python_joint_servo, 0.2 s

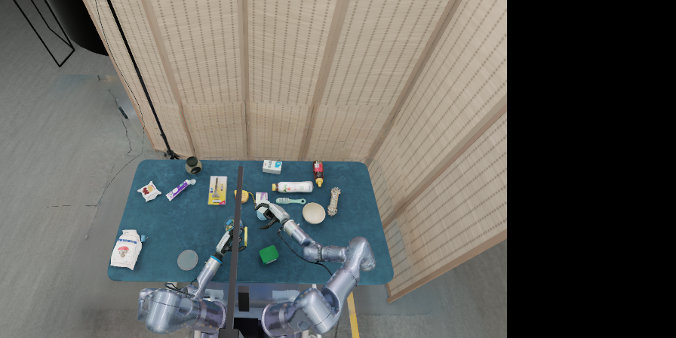R joints 44 -81 21 -94 -64 38 26, 421 -49 175, -24 94 -25, 95 28 11, 83, tips -32 80 125, -43 150 130, -41 81 83, -52 85 62, -65 76 51. L joints -13 -119 -18 -70 112 64 -62, 319 15 171, 3 -94 34, 100 1 -5, 67, tips -16 83 129, -8 140 146, 11 77 95, 23 85 78, 40 86 69. Camera -98 -38 1365, 56 2 -83, 3 -100 0
right.servo_j([0.776, -1.409, 0.368, -1.646, -1.123, 0.668, 0.452])
right.gripper.move(0.083)
right.move_thumb(-0.032, 0.080, 0.125)
right.move_index(-0.043, 0.150, 0.130)
right.move_middle(-0.041, 0.081, 0.083)
right.move_ring(-0.052, 0.085, 0.062)
right.move_little(-0.065, 0.076, 0.051)
left.servo_j([-0.224, -2.074, -0.312, -1.228, 1.961, 1.110, -1.085])
left.gripper.move(0.067)
left.move_thumb(-0.016, 0.083, 0.129)
left.move_index(-0.008, 0.140, 0.146)
left.move_middle(0.011, 0.077, 0.095)
left.move_ring(0.023, 0.085, 0.078)
left.move_little(0.040, 0.086, 0.069)

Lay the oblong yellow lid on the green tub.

right.servo_j([0.676, -1.479, 0.372, -1.681, -1.199, 0.734, 0.549])
right.gripper.move(0.080)
right.move_thumb(-0.032, 0.079, 0.125)
right.move_index(-0.043, 0.151, 0.130)
left.gripper.move(0.045)
left.move_index(-0.007, 0.140, 0.146)
